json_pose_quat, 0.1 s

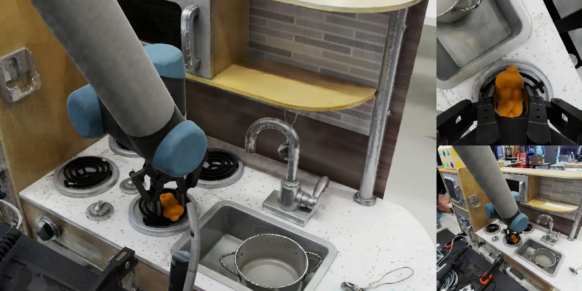R 601 10 41, -1 0 -100, -87 49 1, 36. Camera 13 -504 693, 68 47 -56, 57 -82 0
{"arm": {"position": [0.601, 0.010, 0.041], "rotation": [0.002, 0.503, -0.864, -0.002], "gripper": 0.036}}

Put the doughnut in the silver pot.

{"arm": {"position": [0.602, 0.009, 0.044], "rotation": [0.000, 0.502, -0.865, 0.000], "gripper": 0.000}}
